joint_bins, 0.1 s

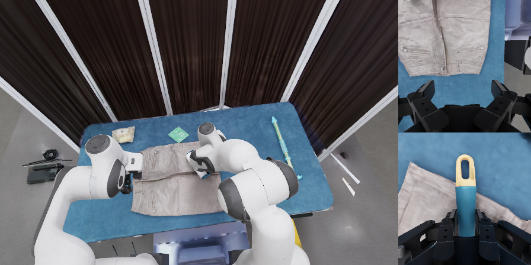R joints 17 26 0 -124 -11 151 40, 544 -94 43, 4 -8 -100, -86 -51 1, 27. L joints 0 -40 1 -152 1 113 44, 338 252 313, 1 1 -100, -100 -2 -1, 85. Camera 45 -36 1181, 50 0 -87, -4 -100 -2

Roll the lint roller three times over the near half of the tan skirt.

128 129 128 128 128 129 128 0 128 128 128 128 128 128 128 255
